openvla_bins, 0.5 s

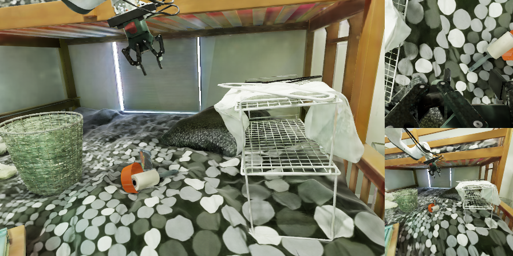R -132 -194 804, 36 91 22, -93 36 4, 54. Camera 492, -5 -96 -29

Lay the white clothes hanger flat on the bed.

174 124 125 133 110 120 151
